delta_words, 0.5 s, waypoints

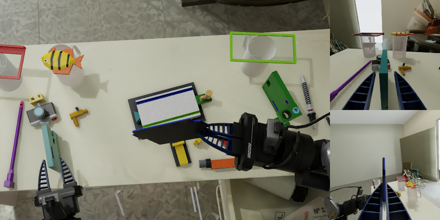R 76 801 186, -96 -23 17, 15 11 98, 5. L -295 1041 158, -25 -1 97, 97 0 25, 37. Camera 1125, 0 96 28, 100 0 0

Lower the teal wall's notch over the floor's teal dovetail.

R right 0 tipaway 0 close 5 L left 2 away 7 tipaway 0 close 37
